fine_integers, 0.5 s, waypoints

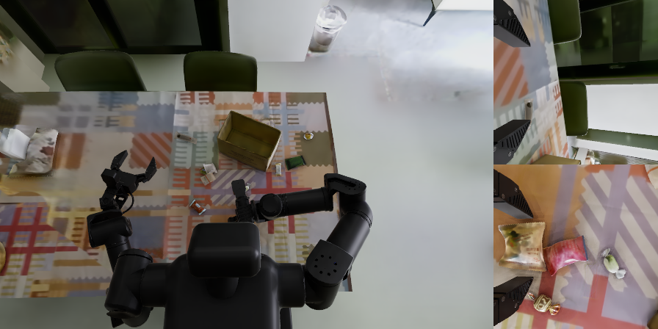R 226 -64 12, 1 0 -100, 19 -98 0, 92. L 483 349 151, 93 -25 -27, -26 -97 -2, 108. Camera 30 -44 1237, 34 -2 -94, -2 -100 1
22570,-6408,1236,31263,3041,118,9210,48259,34858,15106,23741,-3302,17996,10780

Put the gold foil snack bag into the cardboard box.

22478,-6346,1017,31244,3037,51,7590,48259,34859,15106,23741,-3302,17996,10780
